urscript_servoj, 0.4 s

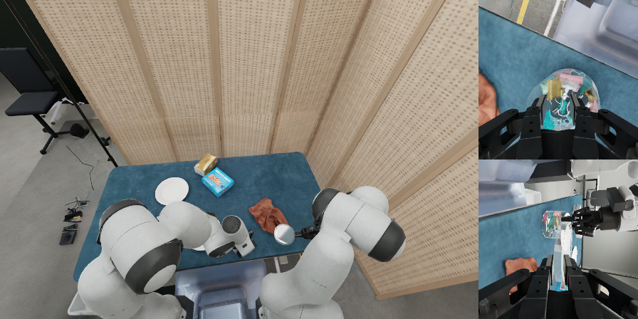R joints -24 22 -27 -136 44 85 55, 292 -365 139, 5 94 -34, 2 34 94, 13. L joints -27 9 -21 -157 13 177 44, 278 -98 73, 12 -18 -98, -49 84 -22, 30. Camera -57 -39 1108, 65 -4 -76, -2 -100 3
servoj([-0.4105, 0.3762, -0.4788, -2.3700, 0.7683, 1.4887, 0.9659]) # right
rq_move(217) # right
servoj([-0.4625, 0.1517, -0.3661, -2.7341, 0.2318, 3.0893, 0.7748]) # left
rq_move(165) # left

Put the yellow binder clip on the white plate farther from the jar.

rq_move(255) # right
servoj([-0.4476, 0.1640, -0.3761, -2.7393, 0.2105, 3.1135, 0.8129]) # left
